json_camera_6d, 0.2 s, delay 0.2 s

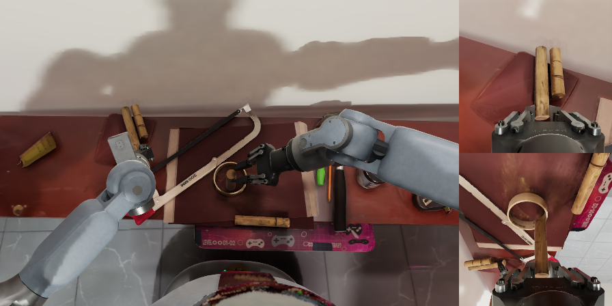R 11 52 870, -70 27 66, 8 95 -30, 22. L -255 -14 1033, -20 -26 95, 94 -33 11, 23. Camera 993, 0 -32 -95
{"right": {"position": [0.011, 0.052, 0.870], "rotation": [0.706, 0.163, 0.689, 0.078, 0.949, -0.305], "gripper": 0.022}, "left": {"position": [-0.255, -0.014, 1.033], "rotation": [-0.282, -0.910, -0.304, 0.939, -0.327, 0.108], "gripper": 0.023}}

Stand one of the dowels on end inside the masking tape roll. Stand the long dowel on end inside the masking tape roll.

{"right": {"position": [0.012, 0.050, 0.876], "rotation": [0.705, 0.164, 0.690, 0.076, 0.950, -0.303], "gripper": 0.000}, "left": {"position": [-0.255, -0.014, 1.033], "rotation": [-0.282, -0.910, -0.305, 0.939, -0.327, 0.108], "gripper": 0.000}}
